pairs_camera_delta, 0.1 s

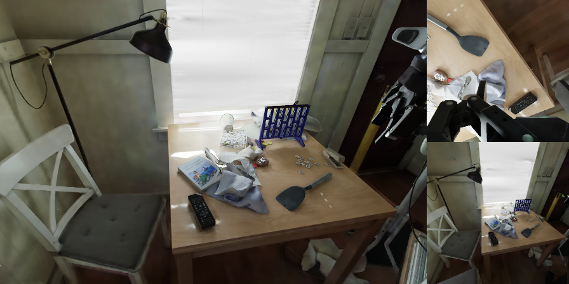R 368 -19 476, -13 72 68, -43 58 -70, 82. Camera 671, 3 -85 -53

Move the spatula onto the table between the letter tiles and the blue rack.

position x=+22 y=+11 z=+76 rotation rx=+0.9 ry=-8.0 rz=-6.9 grip=-5
